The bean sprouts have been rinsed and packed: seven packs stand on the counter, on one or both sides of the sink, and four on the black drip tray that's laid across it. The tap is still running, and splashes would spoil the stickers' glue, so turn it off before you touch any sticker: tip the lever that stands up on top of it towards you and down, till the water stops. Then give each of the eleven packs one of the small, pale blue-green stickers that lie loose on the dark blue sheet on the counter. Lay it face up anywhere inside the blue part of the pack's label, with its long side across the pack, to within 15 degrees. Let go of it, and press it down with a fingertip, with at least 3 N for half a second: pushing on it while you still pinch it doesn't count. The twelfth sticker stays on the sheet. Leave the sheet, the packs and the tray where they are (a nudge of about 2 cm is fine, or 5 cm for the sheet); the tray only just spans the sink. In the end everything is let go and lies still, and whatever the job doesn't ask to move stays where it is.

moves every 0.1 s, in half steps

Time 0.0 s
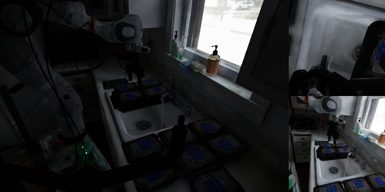C532 R487604451500598481439515578088e397510388

R511500511502500498485
R525498520504500496485
R545498539511502493475
R565496552513504491485
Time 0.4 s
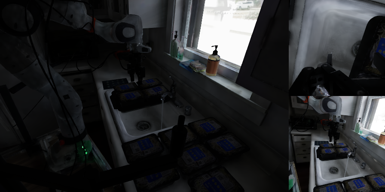C532 R490604454503599484439515578068e399510389

R578496561515504493471
R584496566512506495482
R586498568512506495485
R587500572512506495478
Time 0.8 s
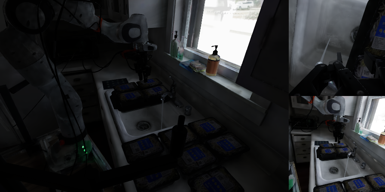C532 R500604463508599490440513579042e406509393

R587500572512506495485
R585500572512506497489
R585500572512506497484
R585498572514508497486
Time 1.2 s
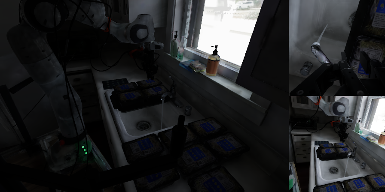C532 R510604471511599495441511580030e413509399

R585500572514508497485
R585500572514506495479
R587500572514506495486
R585498572512506495489
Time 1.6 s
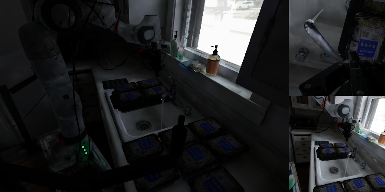C532 R523604482515599502443507582000e423510406

R587498572512506497500
R587498572514506497500
R587498572514506497500
R589500572512506497500
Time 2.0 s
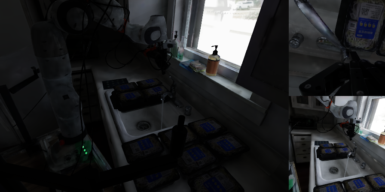C532 R533604490518598507444505583000e430512411

R589498572512506497500
R587498570510506497500
R566498555508504499500
R559500548506504500500
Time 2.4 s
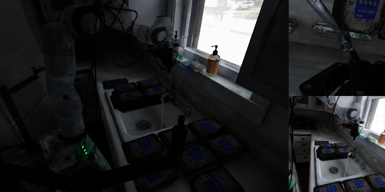C532 R544604499521597511445503583000e439516417

R553498544504506502500
R549496541504506502500
R544498535502506502500
R530498526
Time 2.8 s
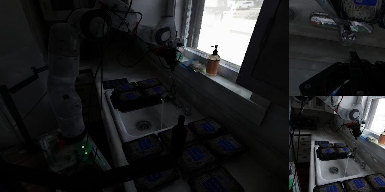C532 R550604504522597512446502584000e444520421

R525500522
R519500517
R519500517
R517502517
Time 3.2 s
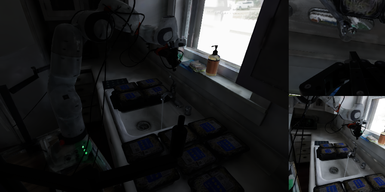C532 R553605506522597512446501584000e447522423

R517502517
R517504517
R513502515
R507500511
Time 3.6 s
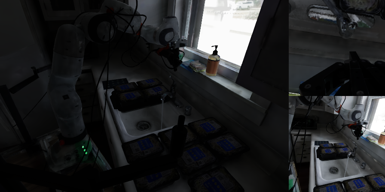C532 R555606508522597512446501584000e449523424

R503498508
R502496506
R500496504
R500496504
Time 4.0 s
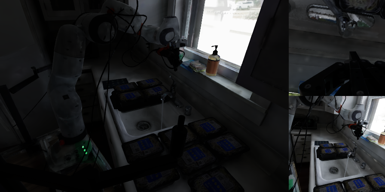C532 R556606508521597512447501584000e449524425

R500498504
hold
hold
hold
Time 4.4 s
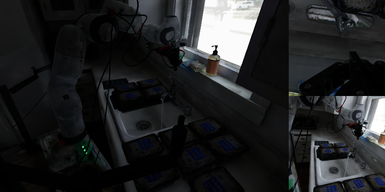C532 R555605509521597511447501585000e450524425

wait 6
R498504500
R498510498502500502500
R498514498
R496518498
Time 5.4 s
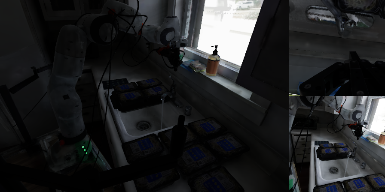C532 R556606509520597512448501585000e450525426

R496522498
R496520498
R494522498
R494522496
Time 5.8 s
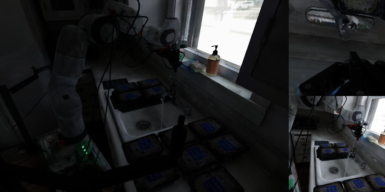C532 R555608508519598511448501585000e451525426

R494522496
R494522496
R492522495
R492520495
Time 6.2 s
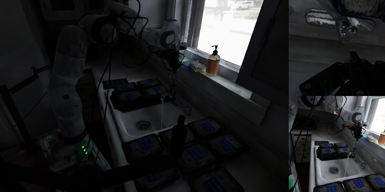C532 R555611508519598511448501585000e451525426

R492520495
R490522493
R490518493
R489518491
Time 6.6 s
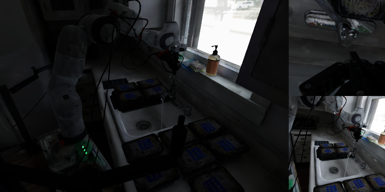C532 R554613508519598511447501585000e451525426

R487518491
R485514491
R483514489
R479512487
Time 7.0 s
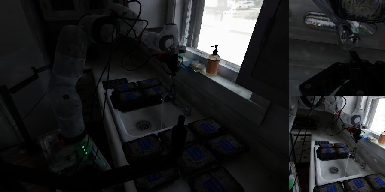C532 R554616508518598511447501585000e451525426

R479508487
R477506484
R475506484
R475504484
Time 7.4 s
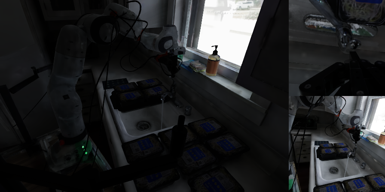C532 R552617507518598511447501585000e450525426

R475506484
R473506482
R473508482
R469510482
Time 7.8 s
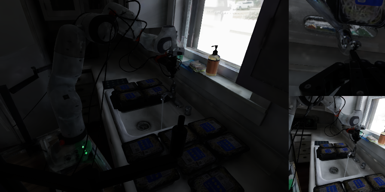C532 R551618506519598511447500585000e449524425

R469512480
R469512482
R469514482
R469514482
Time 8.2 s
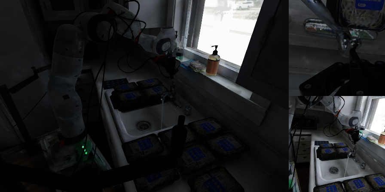C532 R549620505519598511447500585000e448523424

R471514482
R469514482
R469514482
R469512482
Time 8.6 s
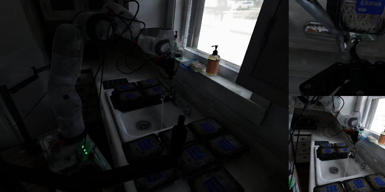C532 R548621504519598511447500585000e447522424

R469512482
R469514482
R471512482
R467516480
